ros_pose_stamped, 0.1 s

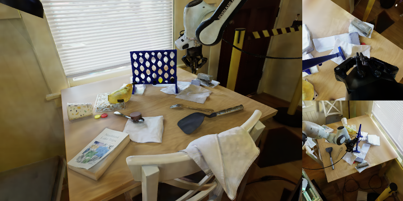R 634 -64 136, 14 -31 -94, -96 -29 -4, 10. Camera 160 718 459, 64 -60 -48, -71 -70 -7
pose: {position: {x: 0.6344, y: -0.0643, z: 0.1360}, orientation: {x: 0.788, y: -0.591, z: 0.149, w: 0.085}}
gripper: {position: 0.0105}

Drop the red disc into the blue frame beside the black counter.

pose: {position: {x: 0.6244, y: -0.0921, z: 0.1183}, orientation: {x: 0.792, y: -0.604, z: 0.076, w: 0.041}}
gripper: {position: 0.0032}
